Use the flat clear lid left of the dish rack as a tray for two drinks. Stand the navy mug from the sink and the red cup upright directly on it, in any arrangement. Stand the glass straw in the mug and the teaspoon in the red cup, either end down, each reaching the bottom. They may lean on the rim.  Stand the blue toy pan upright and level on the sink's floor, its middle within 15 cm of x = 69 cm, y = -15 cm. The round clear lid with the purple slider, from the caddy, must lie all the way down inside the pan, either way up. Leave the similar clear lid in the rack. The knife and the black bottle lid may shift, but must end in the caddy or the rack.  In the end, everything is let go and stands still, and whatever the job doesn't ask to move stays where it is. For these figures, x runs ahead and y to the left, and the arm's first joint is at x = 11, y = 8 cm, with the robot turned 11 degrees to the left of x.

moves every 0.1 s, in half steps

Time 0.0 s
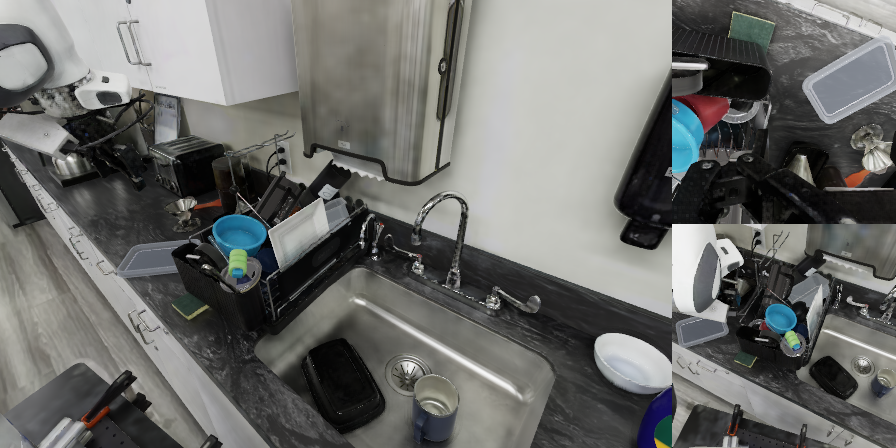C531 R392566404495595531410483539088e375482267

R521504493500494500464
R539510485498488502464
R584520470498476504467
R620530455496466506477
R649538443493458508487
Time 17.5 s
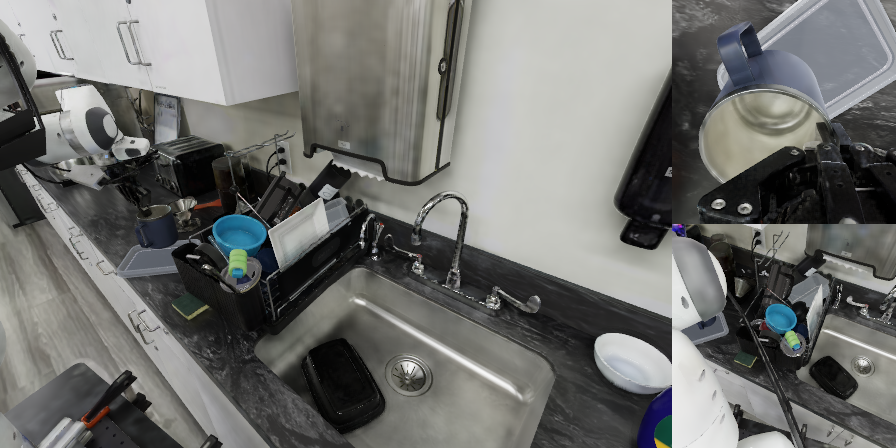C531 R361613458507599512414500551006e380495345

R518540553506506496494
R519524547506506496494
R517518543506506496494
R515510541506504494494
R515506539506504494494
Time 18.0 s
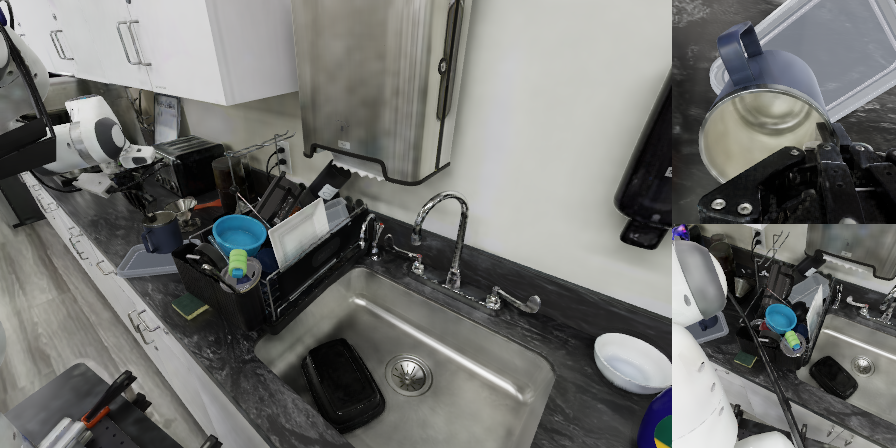C531 R361618459507599512414500551006e380498348

R513502539506506496494
R513500537506506496494
R513500537506506496494
R512502531506504496494
R506504523
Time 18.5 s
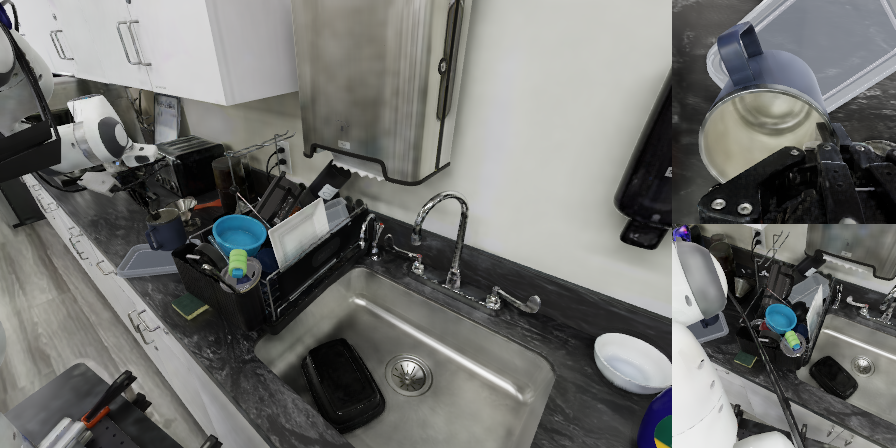C531 R363617463509599514415500552006e380499349

R501504512
R500502504
hold
R498496496
R498496496
R498496496
R500496496
R500496496
R500496496
R502496496
R502496496
R502496496
R500496496
R500498496
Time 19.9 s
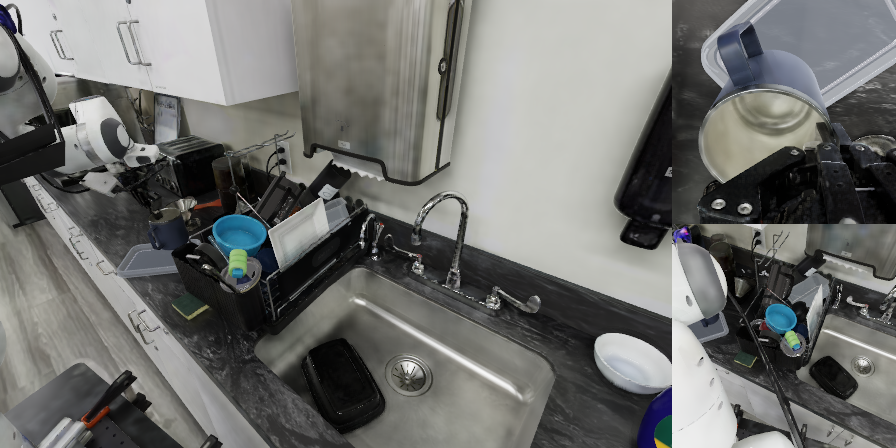C531 R363618465509598515415500553006e380500351

R500498494
R500500494
R500500494
R500502494
R500502494
R500502496
R500500496
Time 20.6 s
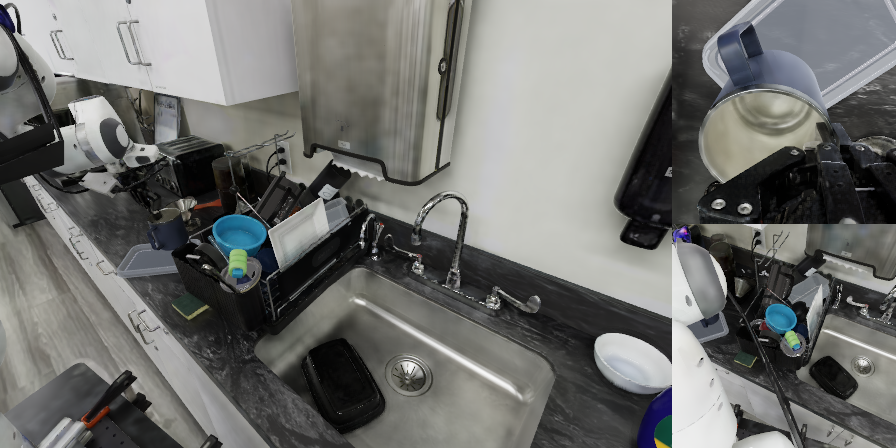C531 R363618464509598515415500553006e380500350

hold
hold
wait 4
R498518504
R494534506500500502494
R494546506
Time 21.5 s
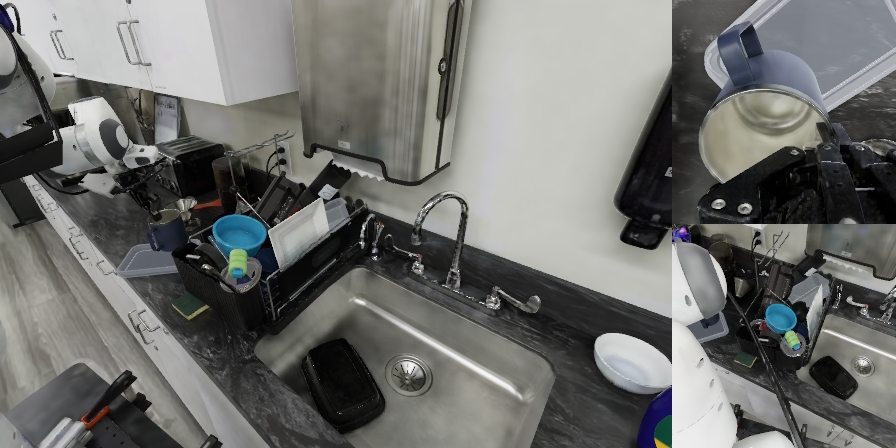C531 R363619463509599514415500553006e380500350

R491556509
R493554512
R495550514
R495536516
R497524516
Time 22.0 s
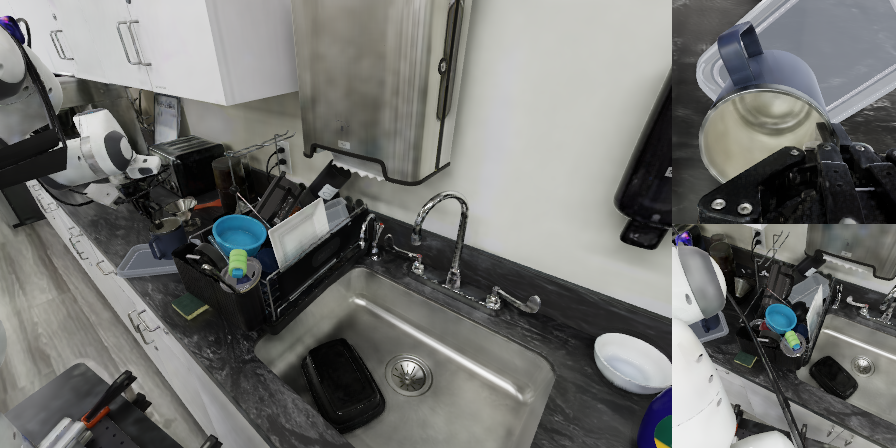C531 R362626463509599514415500552006e379502353

R497516516
R497512516
R497512516
R497512514
R497512514
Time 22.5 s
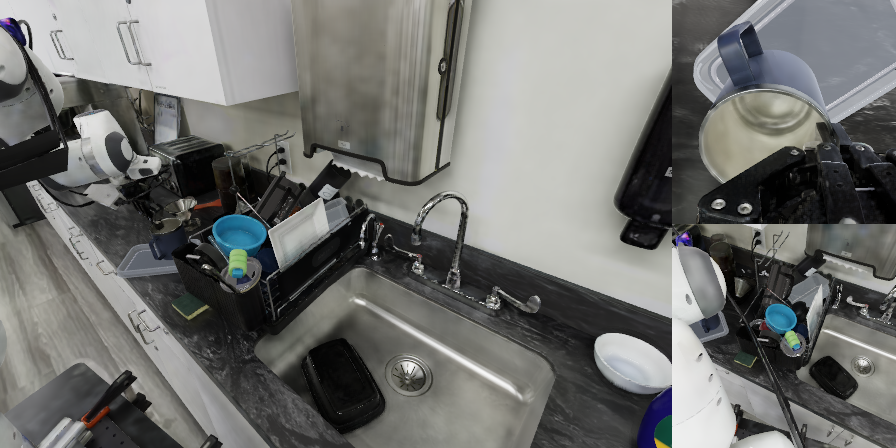C531 R362626463509599515415500553006e379503353

R497510512
R499510508
R500510504
R500510500
R500510498
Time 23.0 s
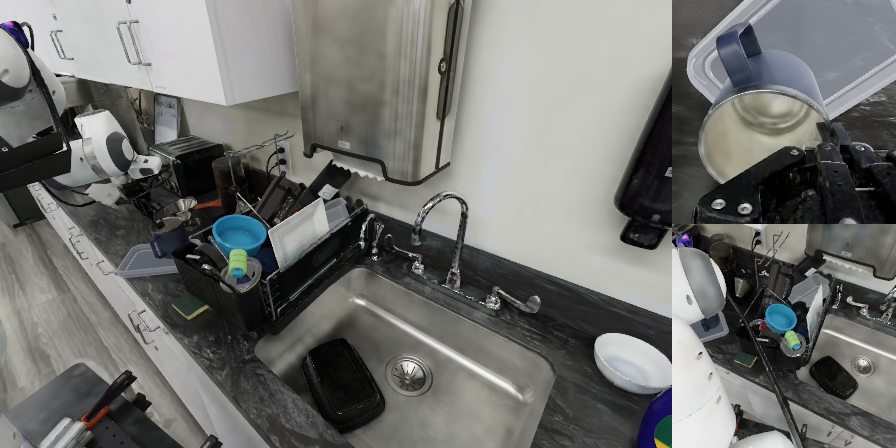C531 R362626465509598515415499553006e379504354

R500508498500500502524
R500508496500500502524
R500508496500500502523
R502502496500500502514
R502492496
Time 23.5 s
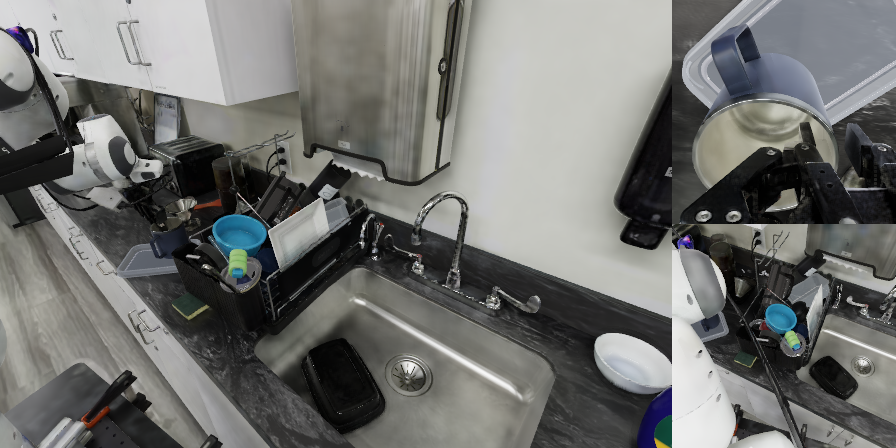C531 R362629465508598515415499553030e379505355

R502486496
R500486496
R500488494
R499490492
R499492492
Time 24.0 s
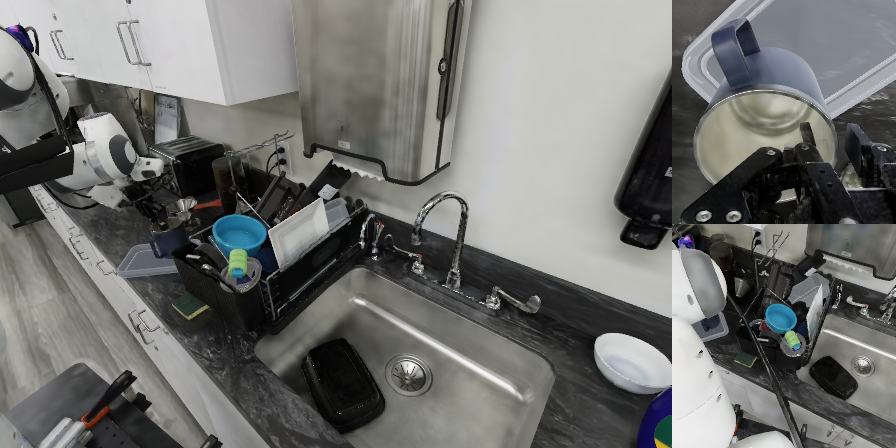C531 R362628466508598516415498553030e379505355

R497494490
R499498488
R499500488
R501502490
R501502492
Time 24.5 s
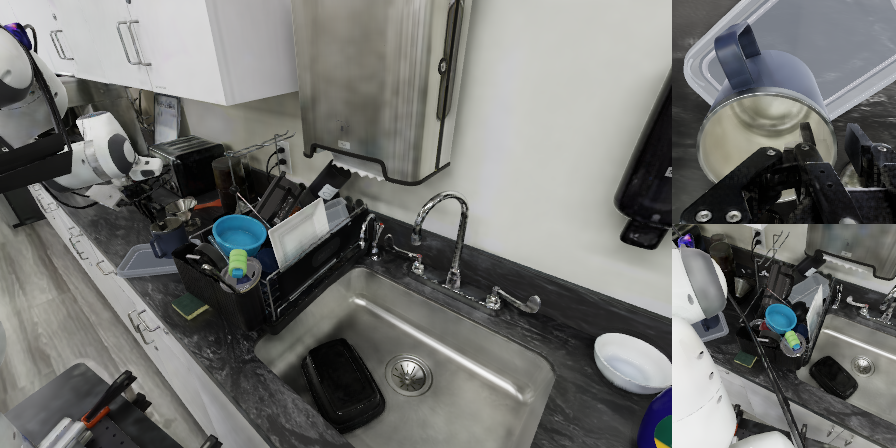C531 R362627465508598516415498553030e379504354

R500500496
hold
hold
hold
hold
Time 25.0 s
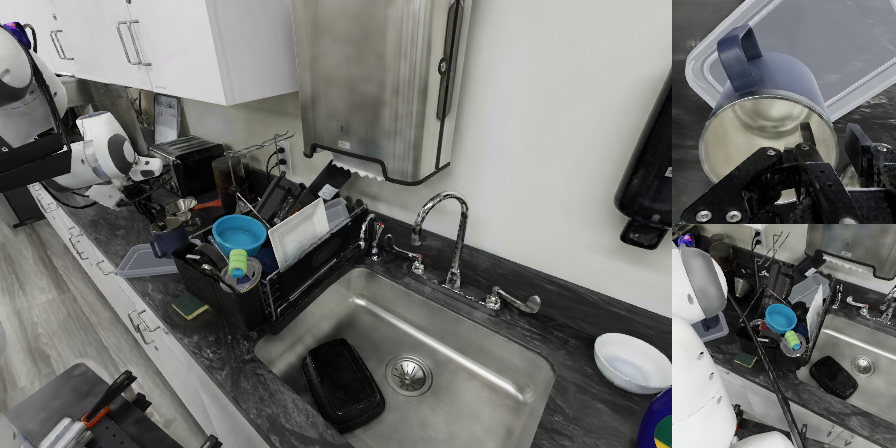C531 R362627464507598516415498553030e380503354

hold
R498482498
R498466498
R507428484
R518400471500496500500
R554386442500490502500
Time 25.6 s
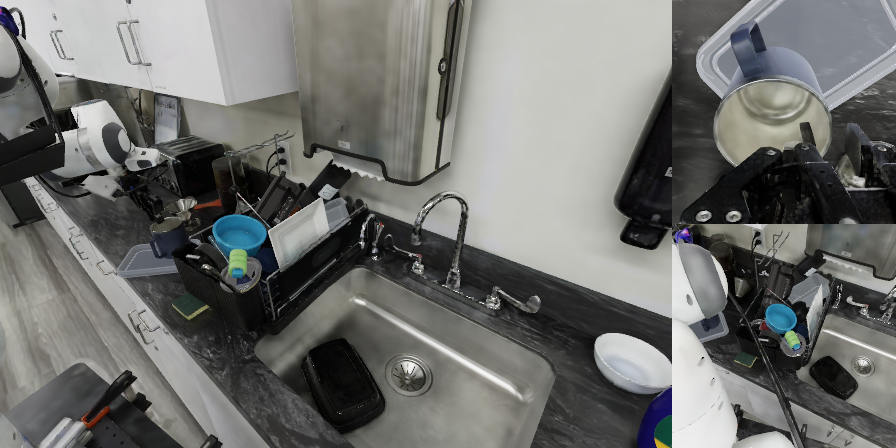C531 R363618463507599516414498552030e381499349

R584386414500484504500
R610392392500480506500
R619398378502478506500
R619400374502478506500
R613400374502478506500
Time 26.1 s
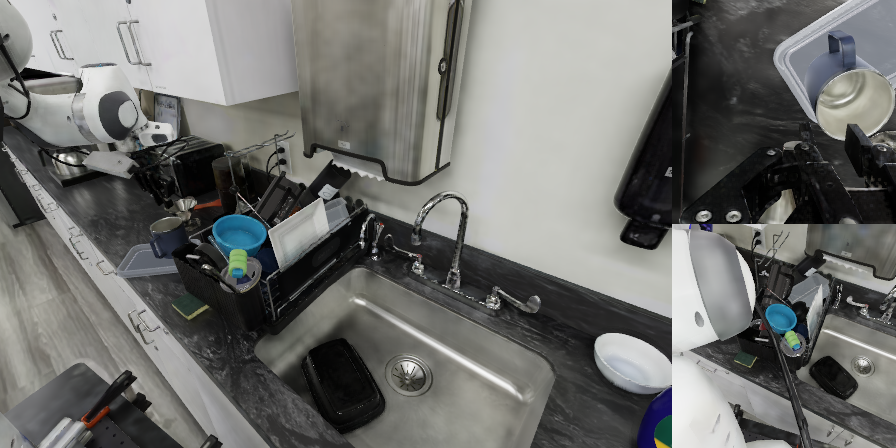C531 R383598447500599516409494541030e388485328

R609402378504478506500
R609404380504476506500
R613418382503474508522
R619428382503474508522
R625448383505470510519
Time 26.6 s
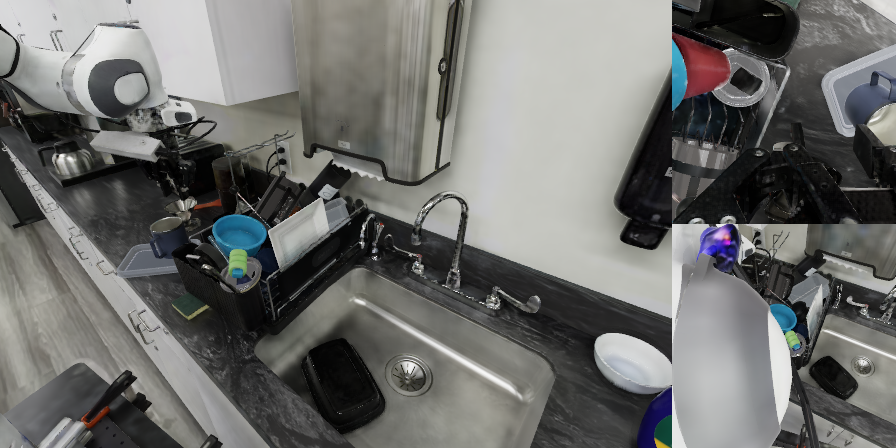C531 R405583425492599515404489525047e389477305

R627464385505468510509
R629480383505466510500
R631492385505464510500
R632498387507464513500
R634498389507464513500
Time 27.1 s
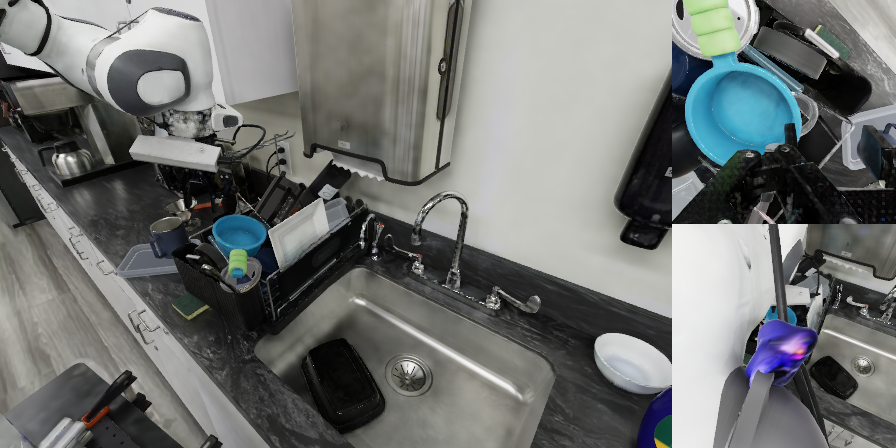C531 R427581403482597513402481504051e391477292

R630502395505464512500
R627506401505466510500
R595528431504476506500
R569546457502484502500
R543554485500492500500
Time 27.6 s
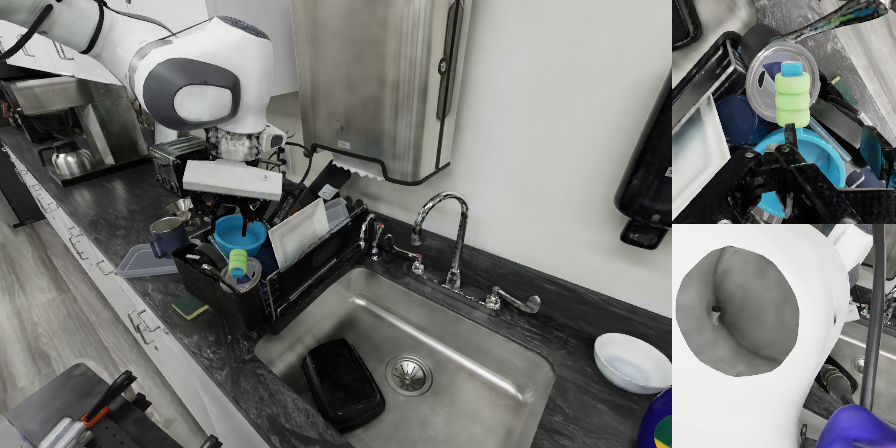C531 R446584383471595512405473484051e394477289

R528558500
R527550508
R531542512500504494500
R533528512501504492500
R533516514503504492500
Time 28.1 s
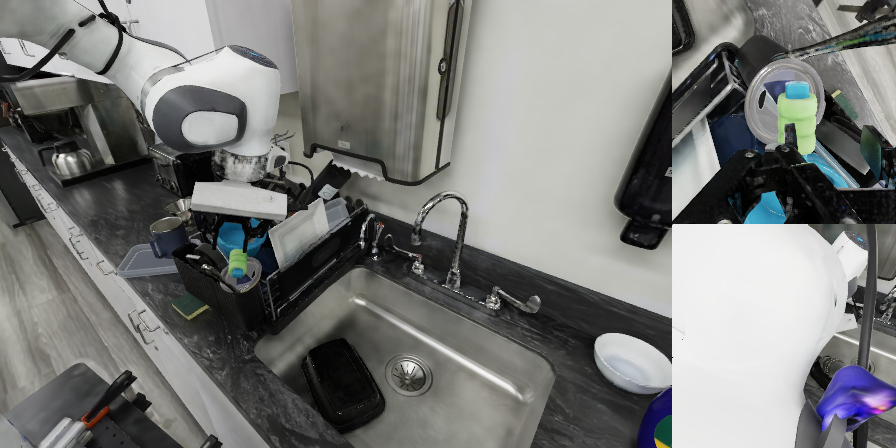C531 R445591381469595510406471482051e395477292

R533508514503504492500
R533506514503504492500
R533506514502506494500
R533506514502506494500
R527506512500504494500
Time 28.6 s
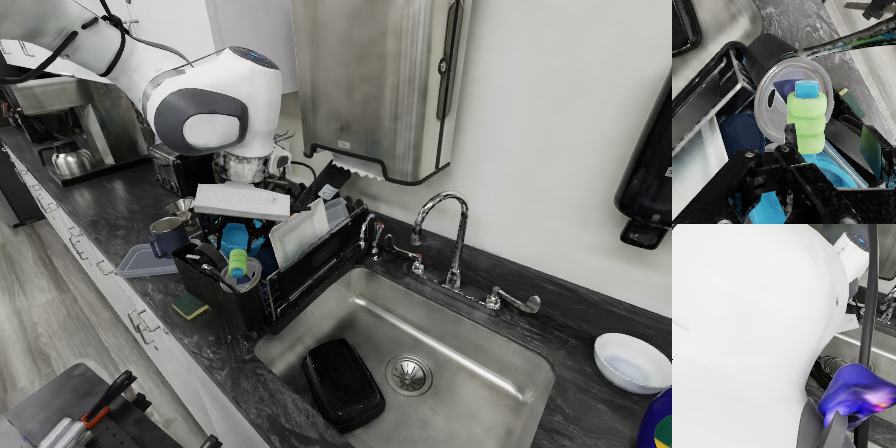C531 R448592382471595511405473482051e396477293

R519504511
R511502509
R507498509
R504498504
hold
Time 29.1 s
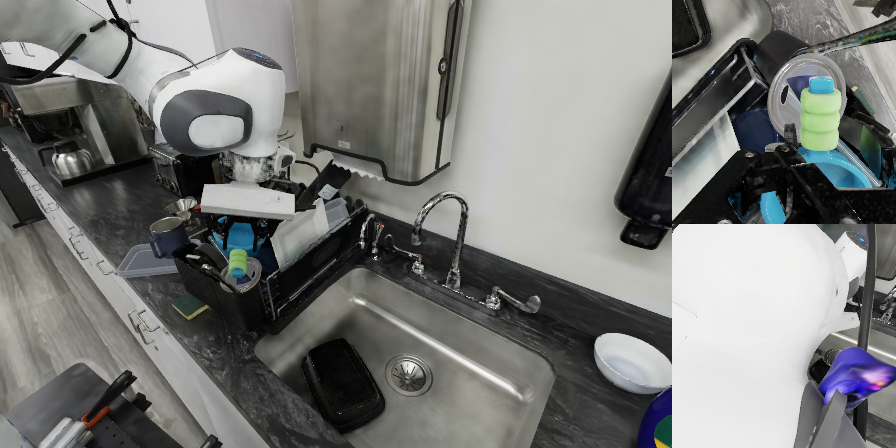C531 R450593383472595512405475483051e397477295

hold
R498498498
R498498496
R498498496
R498498496
R498498496
R498498496
R498498496
R498498496
R498498496
R498498496
R498498498
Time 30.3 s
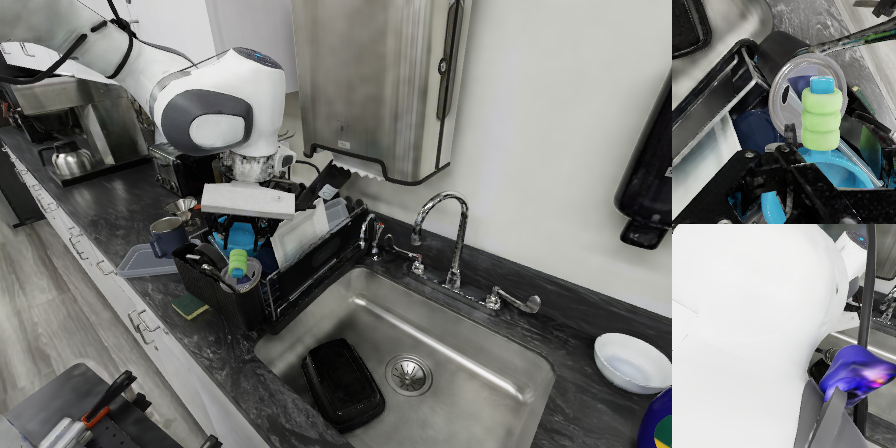C531 R450593383473596511405475483051e397477295

R498498498
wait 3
R492518503
R485538507502498502500
R479556509
R479570513
R483570515
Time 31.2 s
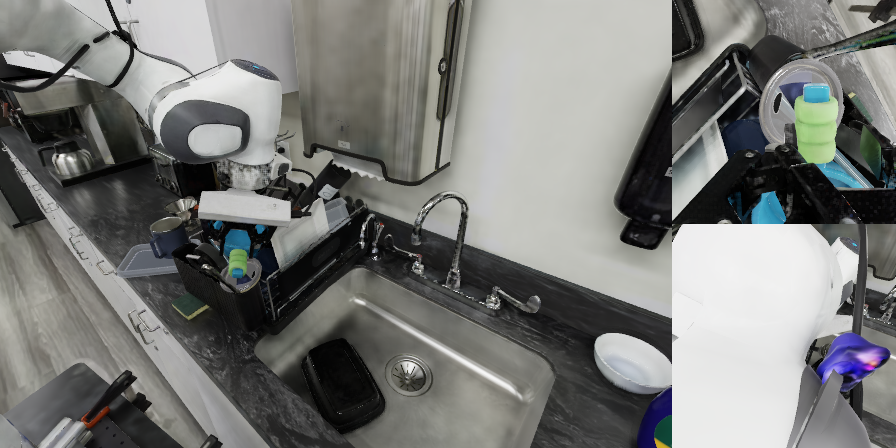C531 R447597383472595509405473483051e397477297

R489562515
R495546514
R499530512506498500500
R501522512506498500500
R501516512508500501500
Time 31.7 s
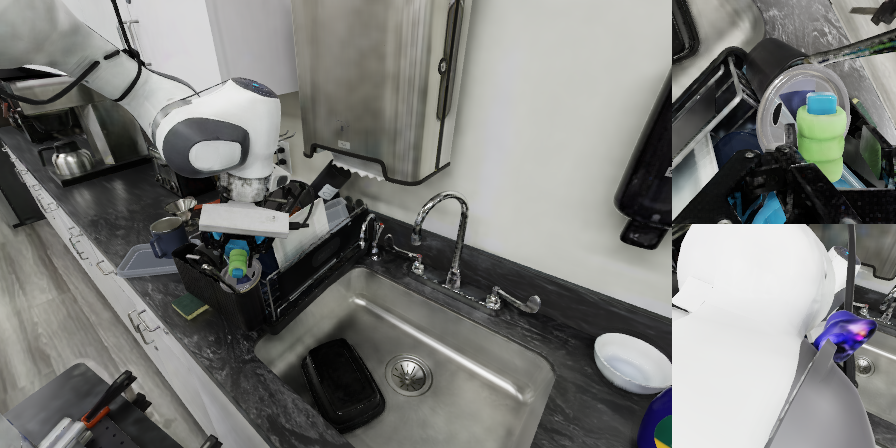C531 R445602383471595508405473483051e398477300

R501516514508500501500
R501516514508500501500
R501516508
R502512504
R500508502
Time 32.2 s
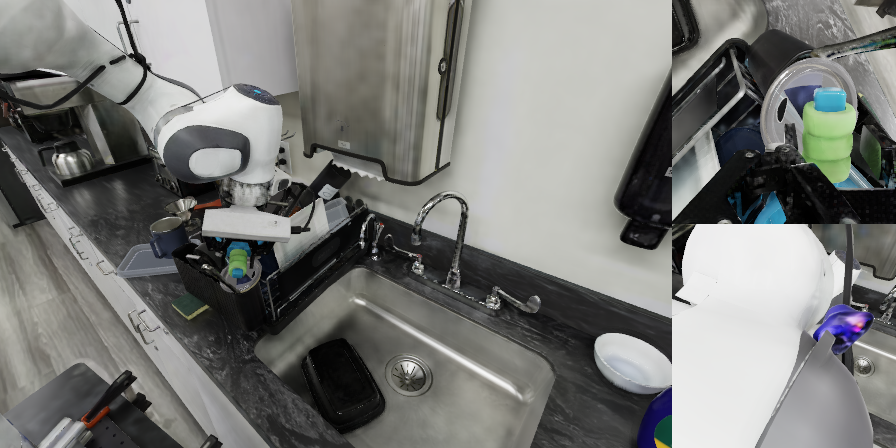C531 R446604385471595511405473482051e399478301

hold
hold
hold
R500496498
R500496498
R500496498
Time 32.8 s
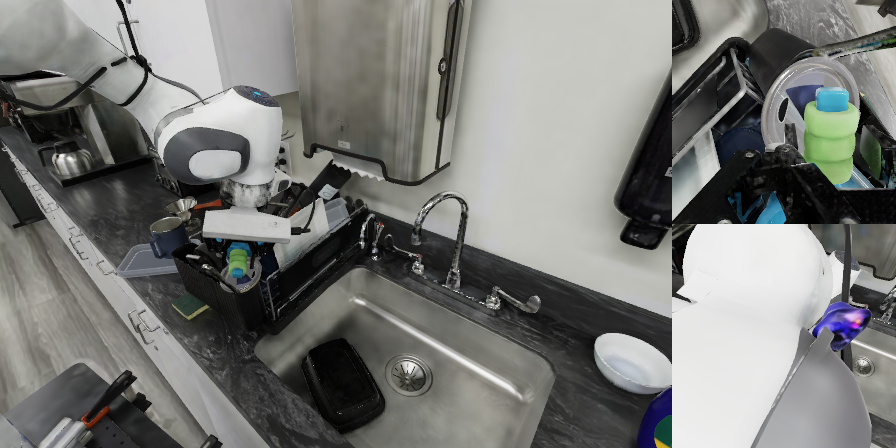C531 R446605385471595511405473482051e399478302

hold
hold
hold
hold
hold
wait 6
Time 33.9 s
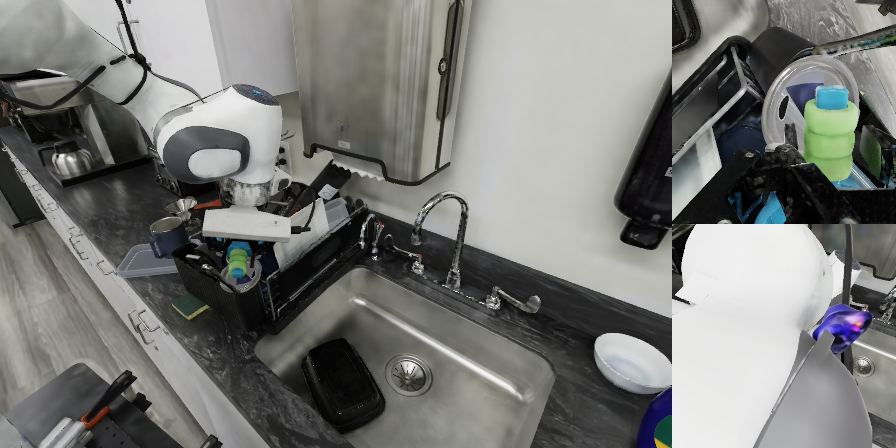C531 R446604385471595511405474482051e399478301

R498500496498500500460
R500500496498500500460
R500498498498500500460
R500498498498500500462
R500498498498500500465
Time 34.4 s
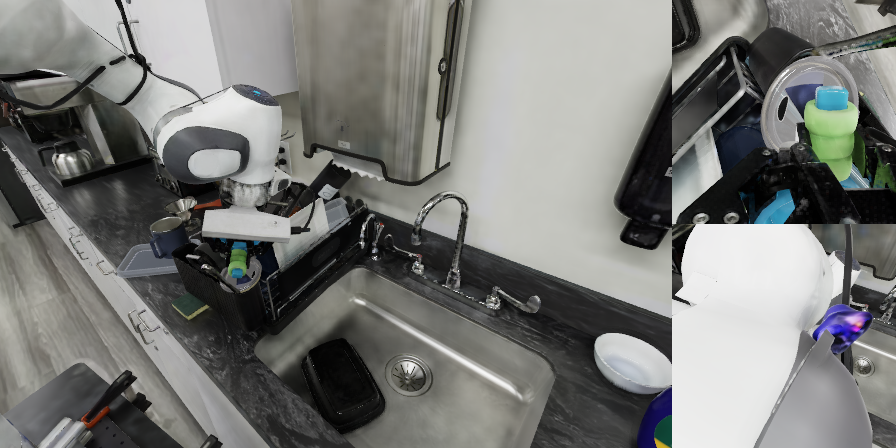C531 R446604385471595511405474482034e398478301

R500498498498500500465
R500482498498500500465
R500464498
R502426498
R504394500
